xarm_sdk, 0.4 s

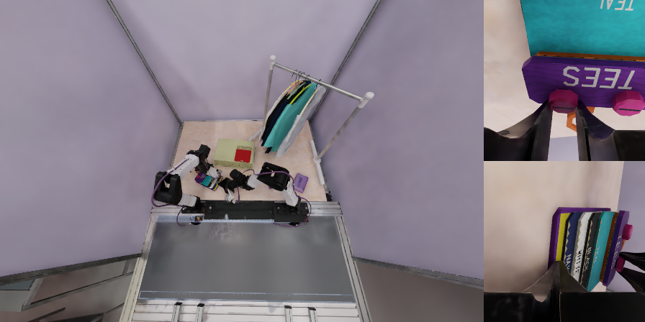R 155 169 17, -19 88 -45, 10 47 88, 0. L 250 296 64, 7 5 -100, -91 41 -4, 23. Camera -164 -15 962, 47 3 -88, 1 -100 -3
right.set_servo_cartesian([154.8, 169.5, 16.9, 116.8, -9.8, -172.9])
right.set_gripper_position(0)
left.set_servo_cartesian([250.2, 295.7, 64.2, -177.7, 4.5, -114.2])
left.set_gripper_position(215)

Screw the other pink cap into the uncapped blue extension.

right.set_servo_cartesian([153.7, 167.6, 14.2, 118.3, -10.6, -173.6])
left.set_servo_cartesian([229.1, 295.5, 61.8, -181.0, 3.4, -117.7])
left.set_gripper_position(66)
